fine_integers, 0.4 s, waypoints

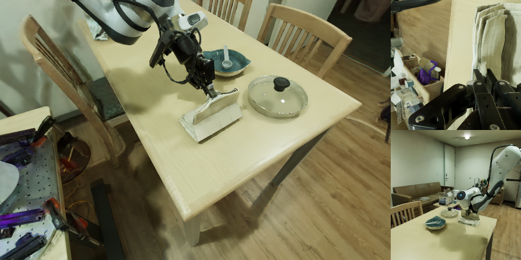R 618 -78 116, 13 -76 -64, -15 62 -77, 9. Camera 365 -423 486, 31 53 -79, 87 -50 0
61799,-7843,11625,-2946,27807,-13127,907

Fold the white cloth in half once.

62118,-4722,8967,-2458,26374,-15325,0
